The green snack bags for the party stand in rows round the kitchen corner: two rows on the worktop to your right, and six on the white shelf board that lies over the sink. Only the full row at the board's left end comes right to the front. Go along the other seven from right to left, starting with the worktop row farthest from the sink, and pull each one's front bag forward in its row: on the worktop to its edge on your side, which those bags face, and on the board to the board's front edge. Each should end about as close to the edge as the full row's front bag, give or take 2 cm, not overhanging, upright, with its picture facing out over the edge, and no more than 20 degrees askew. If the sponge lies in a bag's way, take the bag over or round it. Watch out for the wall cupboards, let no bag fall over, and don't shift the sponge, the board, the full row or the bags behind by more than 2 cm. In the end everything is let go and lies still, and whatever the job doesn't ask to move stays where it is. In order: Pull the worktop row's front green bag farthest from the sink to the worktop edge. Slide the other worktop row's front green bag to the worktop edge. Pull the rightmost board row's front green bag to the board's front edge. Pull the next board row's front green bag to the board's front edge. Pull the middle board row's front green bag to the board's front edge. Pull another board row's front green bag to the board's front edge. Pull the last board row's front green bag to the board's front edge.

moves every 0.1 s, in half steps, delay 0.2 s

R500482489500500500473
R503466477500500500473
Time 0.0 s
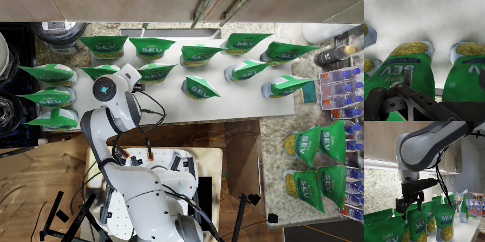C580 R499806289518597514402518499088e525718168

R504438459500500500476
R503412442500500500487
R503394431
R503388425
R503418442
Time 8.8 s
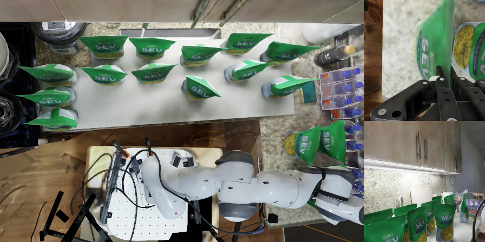C580 R707817178512599502598488518008e584732205

R503486494500498500491
R501468493
R501468496
R500468497
R501468501
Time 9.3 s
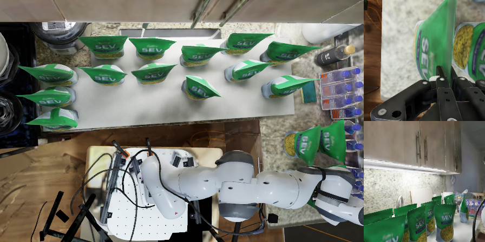C580 R707817178512599503597488519009e584732204

R500468503
R500468503
R500468503
R499472501
R497480500
R496490499
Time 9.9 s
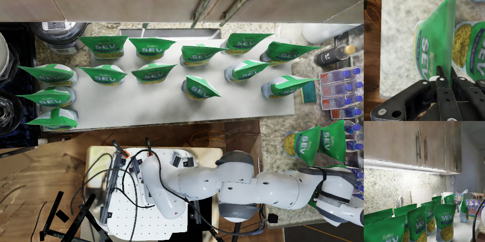C580 R708814178512599503597487519009e584732204

R496496499
R494500500
R497502500
hold
hold
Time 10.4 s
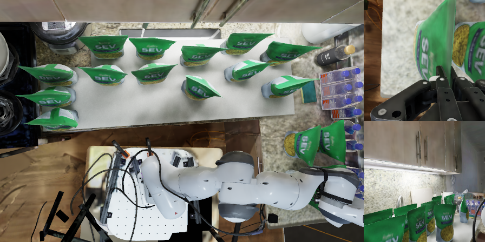C580 R708813178512599503597488519009e584732204

hold
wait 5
R477502503500510500491
R460502503500518500491
R434500505500526500491
R422498505500528497491
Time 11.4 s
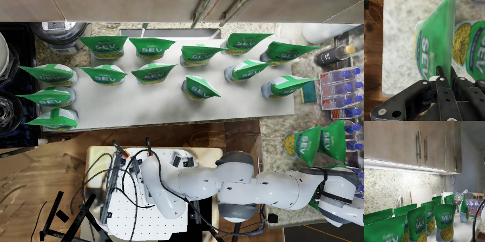C580 R707813178511599502598489517009e583732204

R429498504501522496491
R434500505503518494491
R442502505503514494491
R449502503503512494491
R458500503503508494491
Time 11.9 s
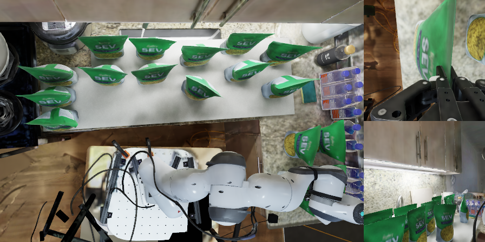C580 R695813178510600499599490503009e573725204

R467500502503506494491
R477502500503504494491
R486506500503504494491
R490510499500504494491
R493512499500502494491
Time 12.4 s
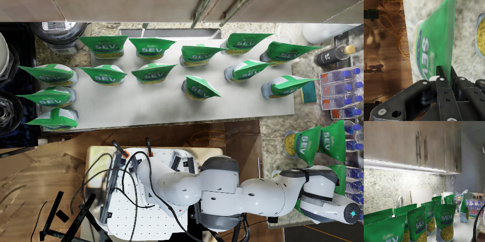C580 R688814179510600499600490498009e567721201

R493512499
R497506497
R500500497500502494491
R504494496500502494491
R504492496500502494491
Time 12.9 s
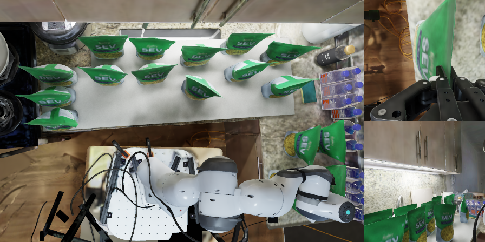C580 R686817179509600499600491498009e565721201

R504492496500502494491
R506494494500502494491
R504496496
hold
hold
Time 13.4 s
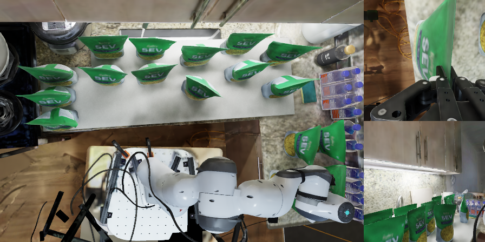C580 R686816178511599499599489497009e565720201

hold
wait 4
R500504500
R500508500
R500508500500500500540
R500508500500500500540
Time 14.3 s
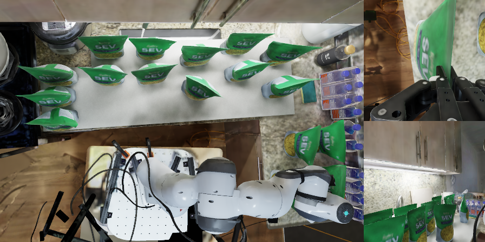C580 R686816178512599499599488496009e564720200

R503504500500500500540
R500506500501500501540
R494480500500500503533
R490454502500500503524
R489414514500500503514
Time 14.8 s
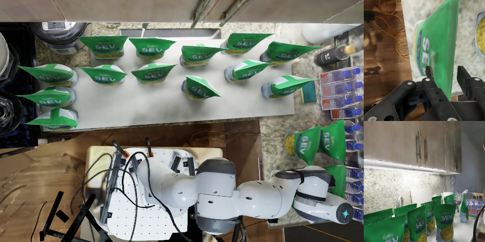C580 R687815178513599499599487496042e563720200

R488384527501500504505
R498404554501504504500
R508436572500508506500
R517472586499510507500
R525496592496510507500
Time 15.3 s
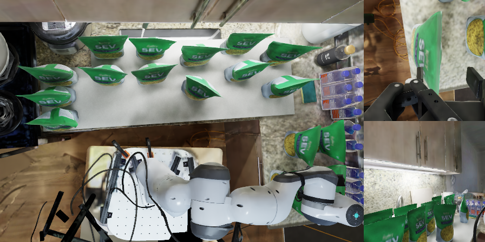C580 R687798184515599501599485495061e559718198

R531506592494510509500
R535510590494510509500
R529512562494508509500
R532512565496508507500
R533512572499508507500
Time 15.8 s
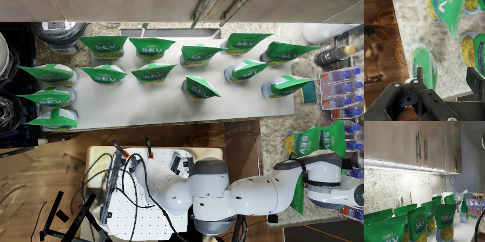C580 R690795200515599500598485490061e560719201

R535510587499510507500
R529512570499508507500
R532514576499508507500
R534516580500508508500
R535516587500508508500
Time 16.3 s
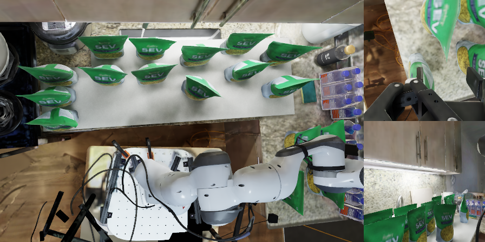C580 R694794212515599498598484485061e564721207

R532518573500506508500
R529520568499506507500
R526522559500506508500
R523520556500506508500
R520520551500504508500
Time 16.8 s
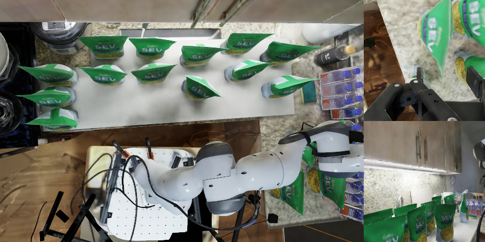C580 R698793224515599497597485481061e568724212

R520522545500504508500
R516524541502502507500
R515526537502502507500
R513526535502502507500
R510526535502502510500
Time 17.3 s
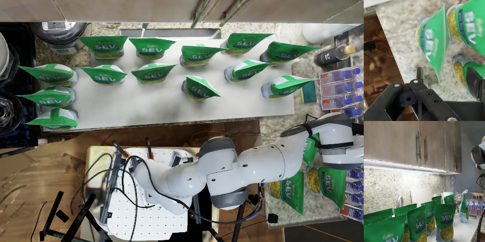C580 R701792230515599497596484479061e571727216

R510526535502502510500
R509526531500502508500
R509528525502500507500
R506528520502500507500
R504528518503500508500
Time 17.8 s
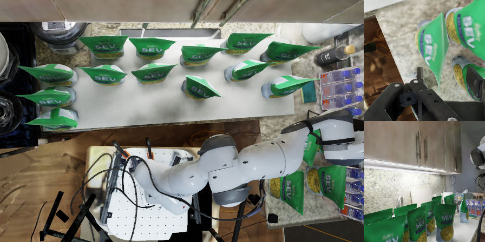C580 R702792233515599496596484477061e572728217

R504526518503500508500
R506528517503500508500
R507524513502500507500
R509518506
R507508501
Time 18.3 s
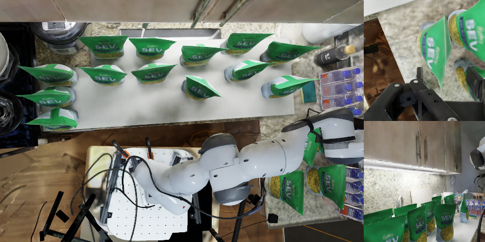C580 R702794235513599497596487477061e574729218

R503500500
R499494499
R496494499
R494496500
R494498500
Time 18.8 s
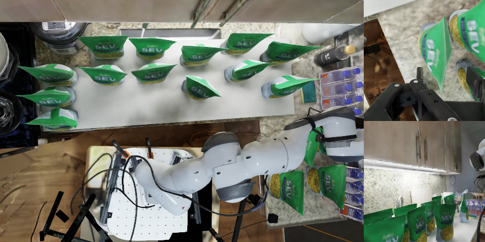C580 R703796235512599497596488476061e576732219

R494500500
R494500500
R494500500
R494500500
R494500500
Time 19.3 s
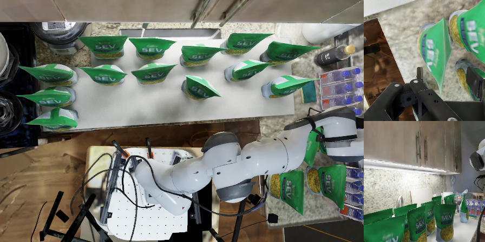C580 R703796235512599497597488477061e576732219

R497524489500496500493
R501548476500494500493
R507574465501492499486
R514588460501492499492
R514574469501494499494
R514570480
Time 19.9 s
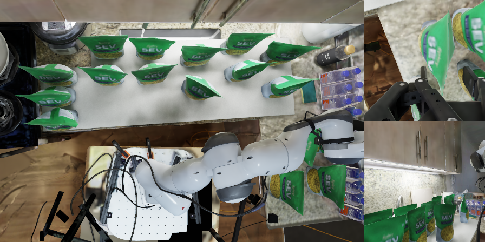C580 R703803231510599497598489481045e577732219

R518568490
R518552496
R520554497498500493500
R521552495498500493500
R521550495
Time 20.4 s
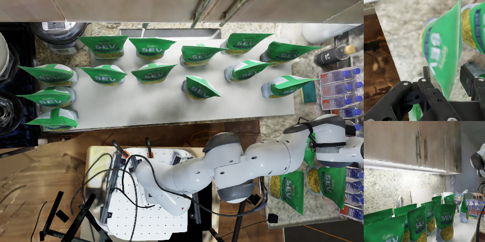C580 R703813229509600498598491482045e578732219

R518542496
R516530496499500496460
R513522496499500499460
R510518496499500499460
R510518496499500499467
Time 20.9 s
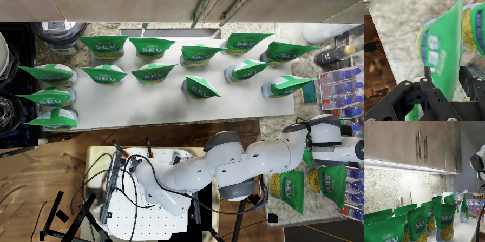C580 R704818229511599498598489482037e579733220

R510518496499500499477
R510518496499500499483
R510516496497500497485
R508516497499500499486
R506496497497500500486
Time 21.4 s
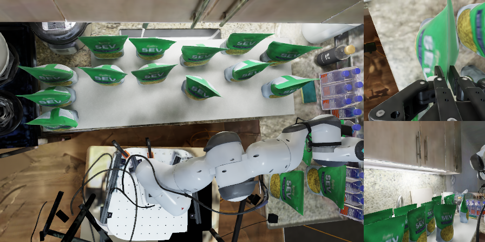C580 R705818229511599499598489482014e579733220

R503478497
R503478497
R503478497
R503478497
R503478497
R503478497
R506478497
